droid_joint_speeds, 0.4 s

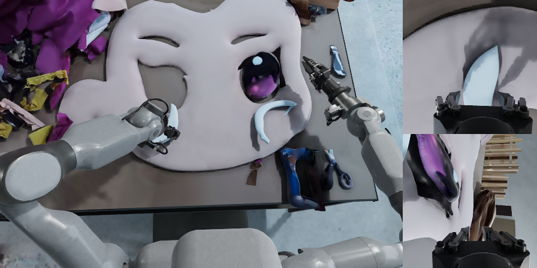R joints 39 11 -89 82 -7 20 6, 688 -400 129, 88 42 -23, 18 16 97, 26. L joints 100 71 -56 -110 37 -30 7, 472 102 35, 22 -15 -96, 58 81 0, 69. Camera 120 -5 1076, 30 -1 -95, -3 -100 0

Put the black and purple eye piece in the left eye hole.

[0.00, 0.00, 0.00, 0.00, 0.00, 0.00, 0.00, 0.70, -0.28, -0.10, 0.01, -0.04, -0.10, -0.20, -0.04, 0.21]
